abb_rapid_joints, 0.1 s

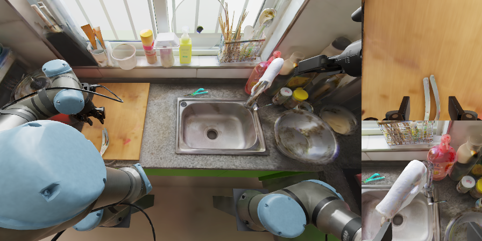R joints -73 -54 -110 -77 83 15, 376 -369 609, 52 1 -85, 0 -100 -1, 88. L joints -56 -86 -126 -65 98 22, 363 434 278, -15 3 -99, 20 -98 -6, 50. Camera 51 -1 941, 44 2 -90, 2 -100 -2
T_ROB_R: MoveAbsJ [-72.6,-53.6,-110.1,-77.1,82.7,15.1], vmax, fine, tool0;
T_ROB_R: g_MoveTo 87.6;
T_ROB_L: MoveAbsJ [-56.1,-86.2,-126.0,-65.2,97.6,21.7], vmax, fine, tool0;
T_ROB_L: g_MoveTo 50.0;

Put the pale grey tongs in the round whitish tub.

T_ROB_L: MoveAbsJ [-53.7,-83.6,-130.2,-70.8,97.8,25.1], vmax, fine, tool0;
T_ROB_L: g_MoveTo 49.7;
